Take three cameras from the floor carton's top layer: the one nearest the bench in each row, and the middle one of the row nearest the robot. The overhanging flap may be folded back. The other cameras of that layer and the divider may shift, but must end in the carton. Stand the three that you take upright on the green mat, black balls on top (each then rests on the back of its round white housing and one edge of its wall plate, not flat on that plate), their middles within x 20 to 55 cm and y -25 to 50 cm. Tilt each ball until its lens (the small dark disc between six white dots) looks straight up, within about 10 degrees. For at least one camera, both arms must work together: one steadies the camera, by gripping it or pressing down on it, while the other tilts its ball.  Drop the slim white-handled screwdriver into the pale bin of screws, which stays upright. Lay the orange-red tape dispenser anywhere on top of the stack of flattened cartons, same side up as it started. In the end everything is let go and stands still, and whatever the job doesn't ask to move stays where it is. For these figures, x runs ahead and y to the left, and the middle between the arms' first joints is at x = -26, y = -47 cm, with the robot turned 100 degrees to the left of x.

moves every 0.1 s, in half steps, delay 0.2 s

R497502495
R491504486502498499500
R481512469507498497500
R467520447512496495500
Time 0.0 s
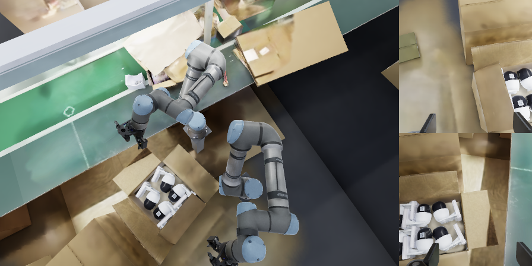C575 R410753304462587468437501577088 L512752174462587469438501579088

R452530423514494491500
R438546399519492488500
R424566377524490485500
R410588358526490484500
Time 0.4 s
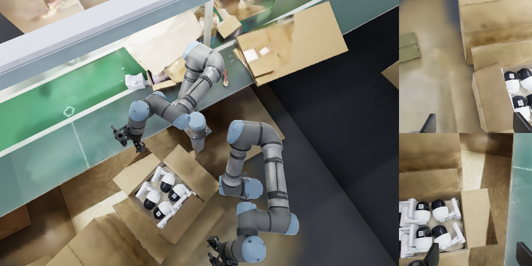C575 R406756298465590472435499576088 L512752174462587469438501579088

R401614343529488480500
R392644333532486479500
R387674325534486477500
R412644366525488481500
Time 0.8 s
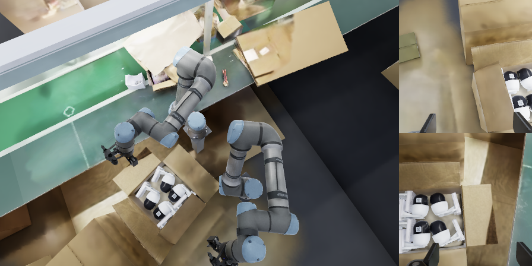C575 R395767280473595481432495573088 L512752174462587469438501579088

R412670366527488480500
R412698366528488478500
R432664396523490483500
R427700390525488479500
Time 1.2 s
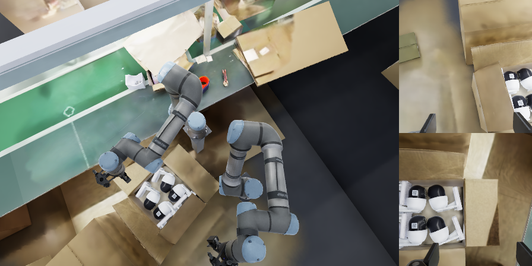C575 R383786263483598492427493568088 L512752174462587469438501579088

R429736393526488477500
R444694417521490482500
R444734417523490479500
R450764425526488477500
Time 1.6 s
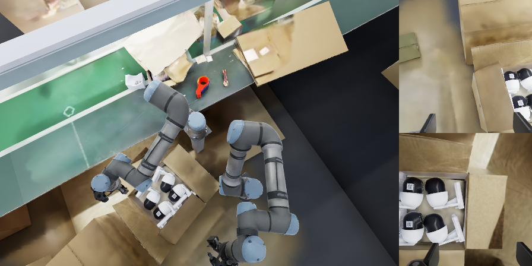C575 R375811249491600502423492564088 L512752174462587469438501579088

R462716444521492482500
R466750451522490478500
R474772461522490476500
R480720473519492482500
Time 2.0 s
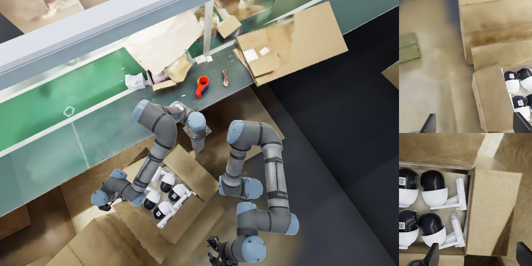C575 R369839241499599511420493560088 L512752174462587469438501579088

R488746483519492480500
R496756493519492480500
R499706498516494483500
R504718507516494483500
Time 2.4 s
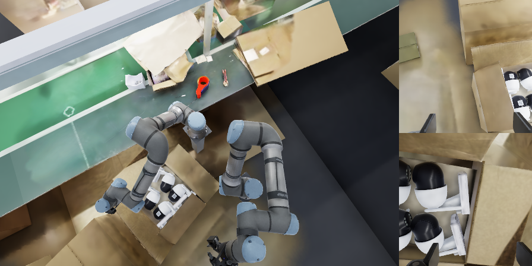C575 R367868238507598520417495556088 L512752174462587469438501579088

R511716515516494483500
R515718522514494483500
R518706527514494483500
R518676527512494484500
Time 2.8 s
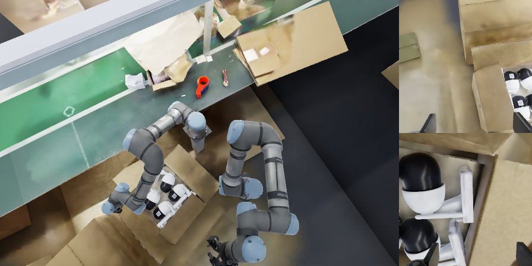C575 R368894239514595527416497554088 L512752174462587469438501579088

R515632522509496488500
R510586517506498493500
R506550510
R503526507
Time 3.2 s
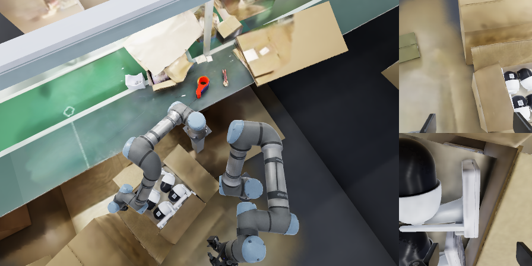C575 R370914242519593532414500552088 L512752174462587469438501579088

R501514502
R500508502
R500504500
hold
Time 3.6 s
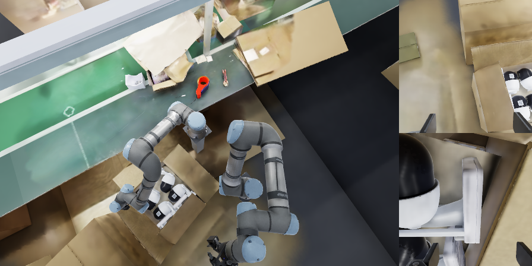C575 R370917242519593532414500552088 L512752174462587469438501579088

hold
hold
hold
R500510500500500498460
R498522500500500498460
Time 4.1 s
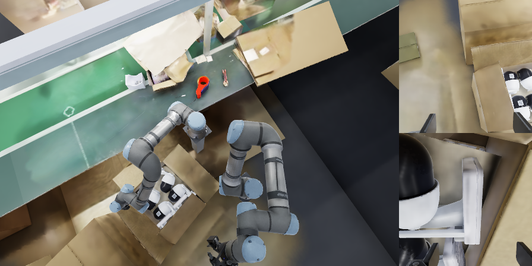C575 R370917242519593532414500552088 L512752174462587469438501579088

R499532498500500498460
R500538498
R500542498499500496469
R499544496499500496484
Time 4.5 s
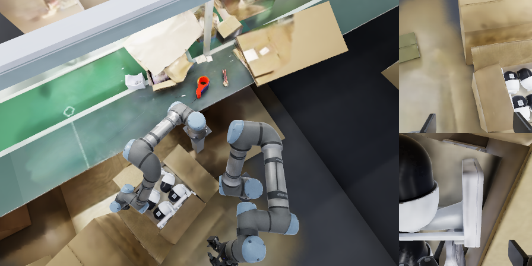C575 R370920242520592532414500552059 L512752174462587469438501579088

R499544496499500496495
R499546496499500498495
R500546498
R500544498
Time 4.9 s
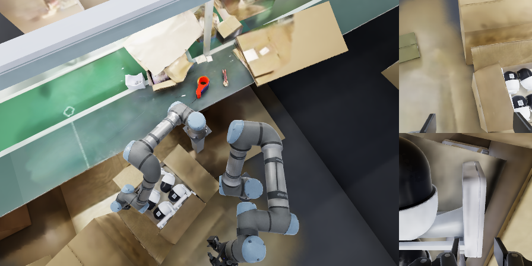C575 R370925242521592532415502552043 L512752174462587469438501579088

R500534498
R500532500
R500530500
R500528500
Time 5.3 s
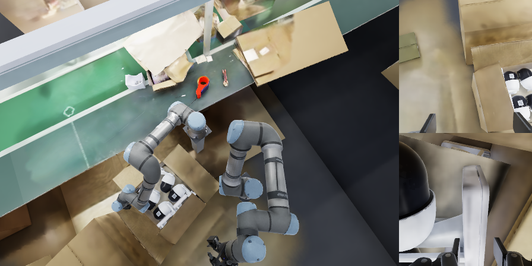C575 R370930241521592532415502552043 L512752174462587469438501579088

R500528500
R500528500
R502526500
R502522500
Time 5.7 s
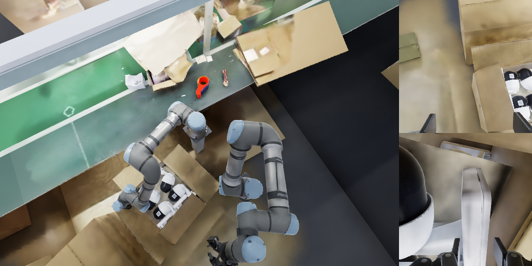C575 R370933241521592532415502552043 L512752174462587469438501579088

R502520500
R500518498
R500518498
R500518498
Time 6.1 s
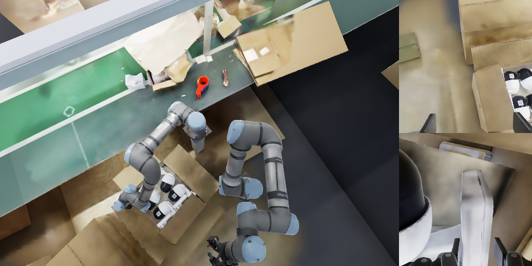C575 R370936241522592532415502552043 L512752174462587469438501579088

R502516499
R502514499
R502512500
R502508500
